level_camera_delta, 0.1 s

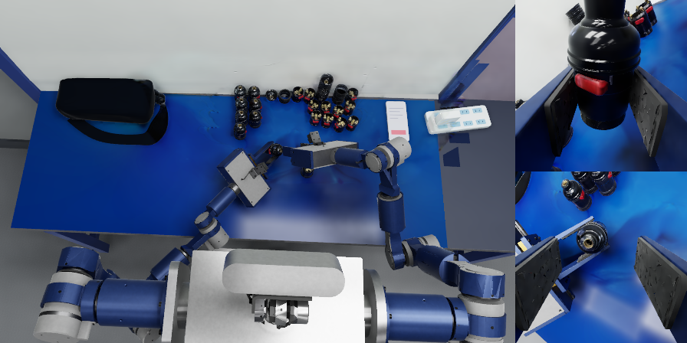R 117 1132 425, -51 78 38, 86 41 31, 53. L 57 1216 455, 63 22 75, 55 55 -63, 35. Camera 1297, 1 95 30, 100 -1 0

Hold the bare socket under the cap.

R513495503494500505501 L499503505495498493465
